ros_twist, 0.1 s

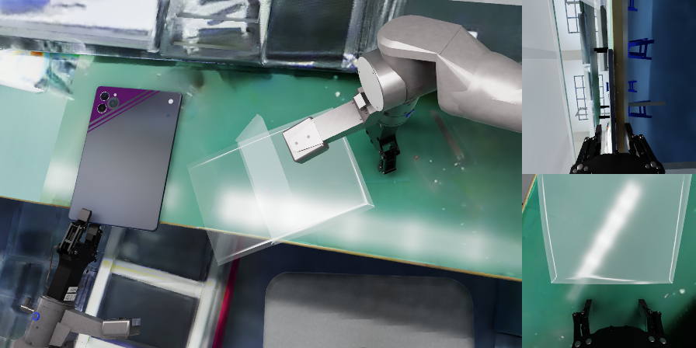R 395 -11 12, -4 10 -99, 92 38 0, 70. L 266 454 4, 96 -28 0, 0 0 -100, 36. Camera 147 3 850, 23 19 -96, 5 -98 -18

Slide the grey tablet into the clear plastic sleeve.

right_twist: {linear: {x: 0.000, y: 0.000, z: 0.000}, angular: {x: 0.00, y: 0.00, z: 0.00}}
right_gripper: {position: 0.070}
left_twist: {linear: {x: 0.000, y: 0.000, z: 0.000}, angular: {x: 0.00, y: 0.00, z: 0.00}}
left_gripper: {position: 0.031}
